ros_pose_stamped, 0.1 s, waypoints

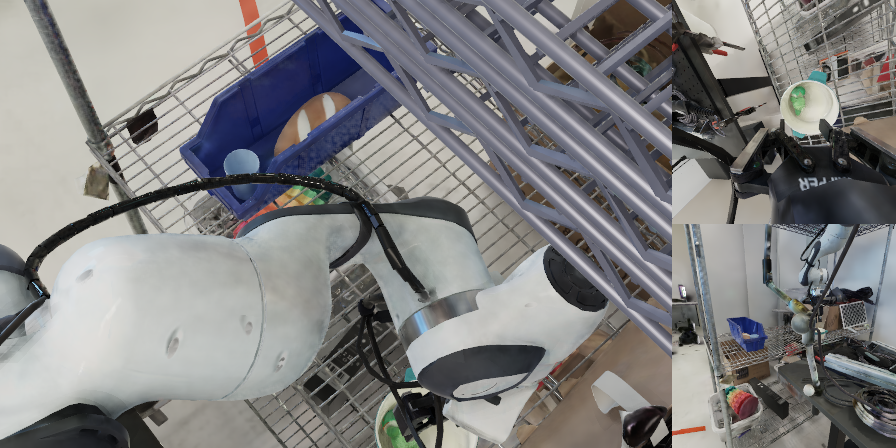R 603 -140 114, -29 6 -95, 91 -29 -30, 64. Camera 357 -274 1140, 28 35 -89, 79 -61 0
pose: {position: {x: 0.6032, y: -0.1398, z: 0.1138}, orientation: {x: -0.798, y: -0.584, z: 0.101, w: 0.114}}
gripper: {position: 0.0637}

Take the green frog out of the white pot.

pose: {position: {x: 0.6150, y: -0.1329, z: 0.1096}, orientation: {x: -0.798, y: -0.582, z: 0.091, w: 0.125}}
gripper: {position: 0.0631}
